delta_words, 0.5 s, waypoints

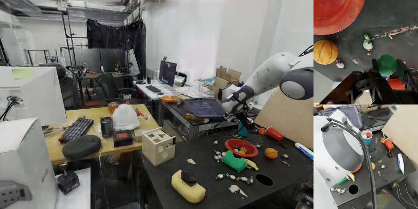R 631 508 890, 53 83 -15, 10 12 99, 31. Camera 603, 0 35 94, 100 -1 0

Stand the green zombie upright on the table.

R left 2 up 48 near 102 tipnear 9 ccw 5 tipleft 28 close 31
